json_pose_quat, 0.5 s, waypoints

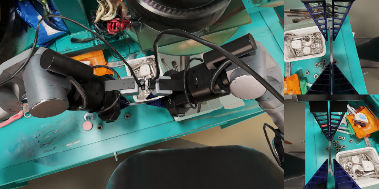R 307 -17 131, -2 74 -67, 100 4 1, 14. L 303 47 126, 2 -54 -84, -100 -3 0, 5. Camera 143 15 752, 28 -2 -96, -8 -100 0
{"right": {"position": [0.307, -0.017, 0.131], "rotation": [0.291, -0.633, -0.658, -0.285], "gripper": 0.014}, "left": {"position": [0.303, 0.047, 0.126], "rotation": [0.196, 0.690, -0.667, 0.201], "gripper": 0.005}}

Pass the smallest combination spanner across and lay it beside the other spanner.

{"right": {"position": [0.307, -0.016, 0.131], "rotation": [0.291, -0.633, -0.659, -0.284], "gripper": 0.000}, "left": {"position": [0.304, 0.047, 0.126], "rotation": [0.194, 0.691, -0.667, 0.201], "gripper": 0.025}}
